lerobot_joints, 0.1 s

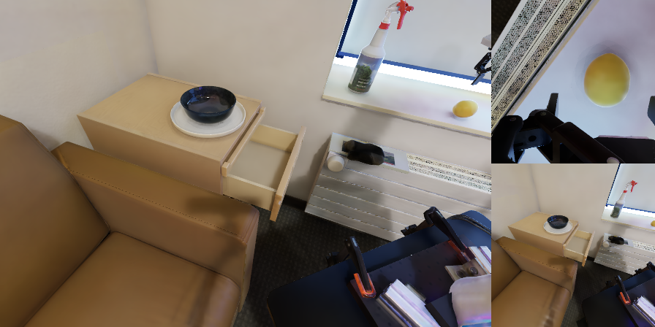R joints -37 47 -18 -82 18 133 32, 475 -588 152, 9 -9 -99, 99 -8 10, 89. Camera 58 423 487, 66 -27 -70, -33 -94 6
{"j1.pos": -37.1, "j2.pos": 46.8, "j3.pos": -18.1, "j4.pos": -82.1, "j5.pos": 17.8, "j6.pos": 132.7, "j7.pos": 32.2, "grip.pos": 99}

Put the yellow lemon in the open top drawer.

{"j1.pos": -36.7, "j2.pos": 48.5, "j3.pos": -17.7, "j4.pos": -80.5, "j5.pos": 17.2, "j6.pos": 134.7, "j7.pos": 30.7, "grip.pos": 100}
